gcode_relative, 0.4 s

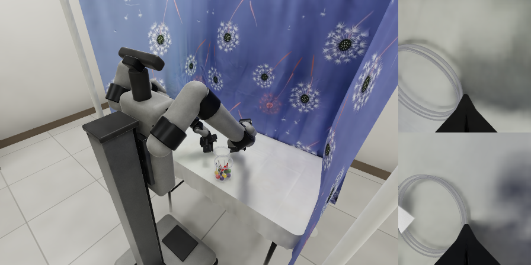R 491 -70 30, 2 43 -90, 61 -72 -33, 0. L 433 28 24, 24 -23 -94, -53 78 -33, 0. Camera -353 -539 814, 63 54 -56, 65 -76 0

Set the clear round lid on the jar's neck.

T1 G91 G1 X1.8 Y-0.4 Z3.9
T2 G91 G1 X0.7 Y-0.3 Z2.9
